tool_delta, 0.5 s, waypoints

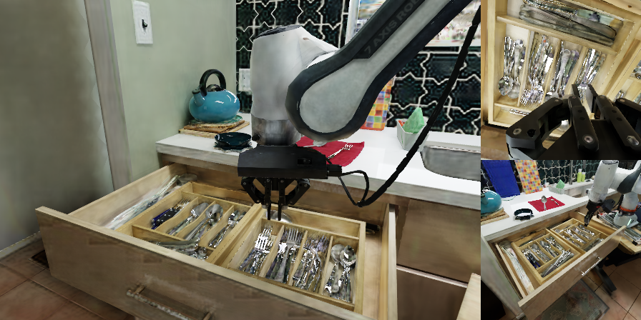R 71 305 529, 4 99 15, -99 2 13, 17. Camera 298, 0 34 94, 100 0 0

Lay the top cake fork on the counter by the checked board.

R507550628500500517501
